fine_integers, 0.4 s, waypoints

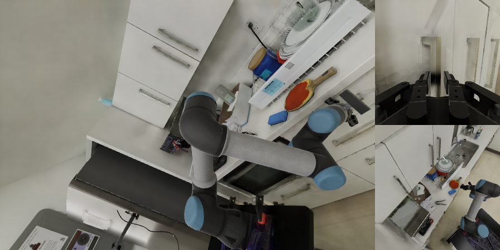R 527 -389 -115, 68 19 -71, -68 -20 -71, 24. Camera -83 -782 539, 49 86 -15, 31 -33 -89
52731,-38855,-11503,-19553,14692,-6189,2368

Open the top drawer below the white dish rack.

49416,-39804,-11671,-19544,14698,-6190,2356
